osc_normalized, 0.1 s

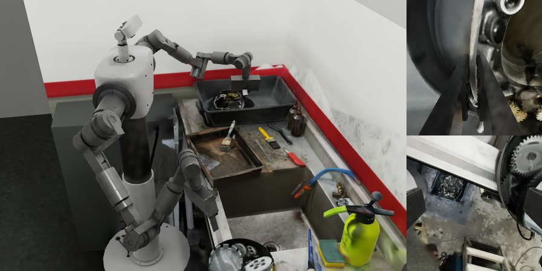R 400 -436 132, 25 -1 -97, 60 -78 16, 94. L 508 601 92, -4 20 -98, -98 -17 0, 5. Camera 502 -1558 1305, -9 82 -56, 99 11 0

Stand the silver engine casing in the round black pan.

[0.000, 0.000, 0.000, 0.000, 0.000, 0.000, -1.00, 0.001, 0.001, -0.020, 0.000, 0.000, 0.000, 1.00]
